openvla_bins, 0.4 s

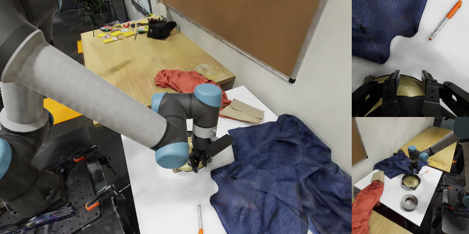R 87 174 672, -1 83 55, -78 34 -53, 38. Camera 711, -10 -70 -71

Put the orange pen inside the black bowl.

118 185 76 159 210 179 114
